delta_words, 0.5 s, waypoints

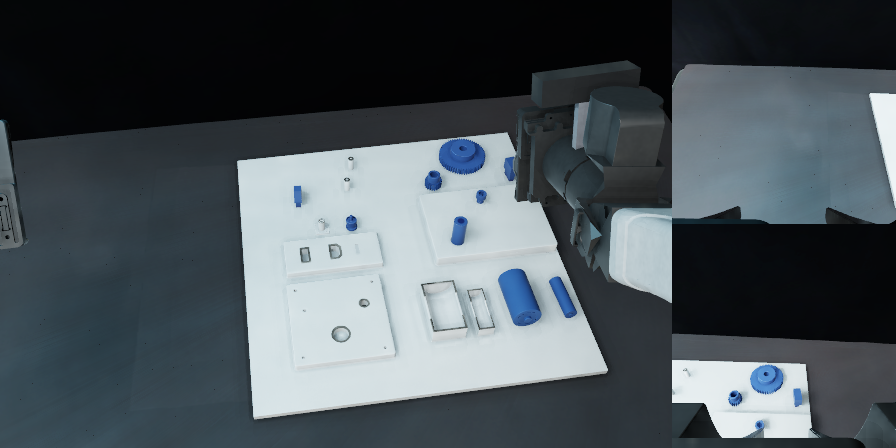R 214 579 578, -13 35 93, 99 -3 15, 38. L -326 484 405, -14 67 73, 99 2 17, 73. Camera 708, -1 76 65, 100 2 0

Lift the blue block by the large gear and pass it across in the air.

R right 15 down 72 away 64 tipaway 15 ccw 3 tipleft 1 close 7
